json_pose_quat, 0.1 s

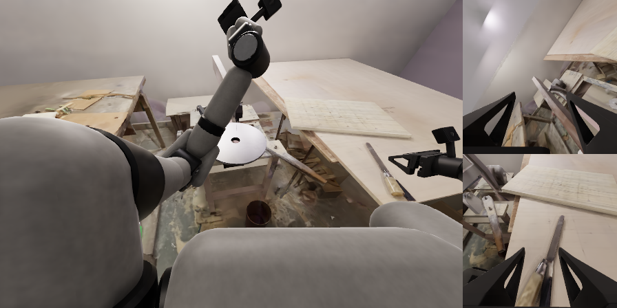R 412 -532 -3, 82 16 -55, 19 -98 0, 59. L 658 20 299, 97 -14 -18, -22 -61 -76, 89. Base. Camera 65 60 377, 69 -1 -72, -1 -100 0
{"right": {"position": [0.412, -0.532, -0.003], "rotation": [0.046, -0.877, -0.085, -0.471], "gripper": 0.059}, "left": {"position": [0.658, 0.020, 0.299], "rotation": [0.232, -0.670, 0.375, -0.598], "gripper": 0.089}, "base": [0.000, 0.000, 0.000]}

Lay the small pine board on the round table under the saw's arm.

{"right": {"position": [0.412, -0.531, -0.003], "gripper": 0.060}, "left": {"gripper": 0.090}, "base": [-0.003, 0.010, 0.008]}
